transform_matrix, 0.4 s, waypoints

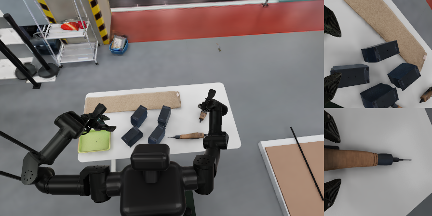R 600 -425 15, 35 -20 -91, -49 -87 0, 69. L 415 254 253, 35 -44 -83, -79 -62 0, 69. Camera -157 -48 1408, 50 -2 -87, -6 -100 -2
right matrix: 0.797 -0.492 0.351 0.600 -0.448 -0.871 -0.203 -0.425 0.405 0.004 -0.914 0.015; gripper: 0.069
left matrix: 0.511 -0.787 0.346 0.415 -0.652 -0.617 -0.441 0.254 0.560 0.000 -0.828 0.253; gripper: 0.069

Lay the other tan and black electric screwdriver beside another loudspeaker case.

right matrix: 0.797 -0.487 0.357 0.603 -0.447 -0.873 -0.195 -0.419 0.406 -0.004 -0.914 0.016; gripper: 0.070
left matrix: 0.510 -0.788 0.345 0.415 -0.652 -0.616 -0.442 0.254 0.560 0.001 -0.828 0.253
